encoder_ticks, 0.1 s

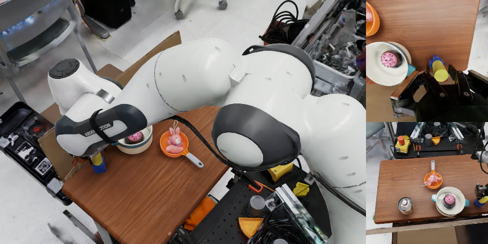R joints 14 37 1 -96 -2 131 12, 656 176 79, -1 -1 -100, -8 100 -1, 50. Camera 89 405 954, 43 -44 -79, -72 -70 0
2207,2465,2064,961,2020,3543,2184,50

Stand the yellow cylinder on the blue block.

2203,2463,2066,955,2022,3554,2176,50
